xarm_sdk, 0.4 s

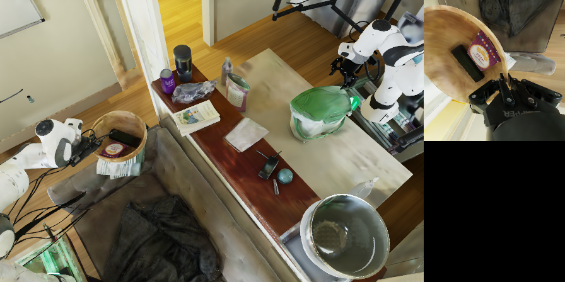R 421 428 288, 24 15 -96, -97 -1 -25, 14. Camera 493 -443 1498, 30 41 -86, 81 -59 0
arm.set_servo_cartesian([420.7, 427.6, 288.3, -165.5, 8.1, -87.4])
arm.set_gripper_position(136)

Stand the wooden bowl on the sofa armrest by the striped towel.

arm.set_servo_cartesian([401.9, 466.2, 241.9, -166.2, 7.2, -85.0])
arm.set_gripper_position(0)
